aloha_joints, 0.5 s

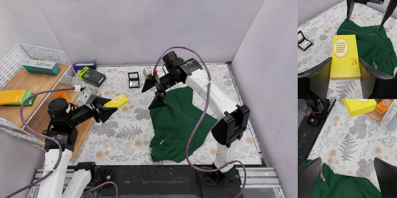R joints 31 111 115 -67 -65 -59, 283 32 290, -30 87 -38, 95 32 -2, 92. L joints 2 43 47 -14 54 5, 237 177 317, 61 -78 -11, -78 -62 5, 48. Camera -121 7 903, 55 2 -84, 0 -100 -3
[0.030, 0.746, 0.815, -0.252, 0.937, 0.090, 0.52, 0.544, 1.933, 1.999, -1.162, -1.137, -1.028, 1.00]

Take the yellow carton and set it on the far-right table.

[-0.026, 0.854, 0.748, -0.061, 1.155, 0.142, 0.05, 0.596, 1.939, 1.998, -1.085, -1.119, -0.954, 1.00]
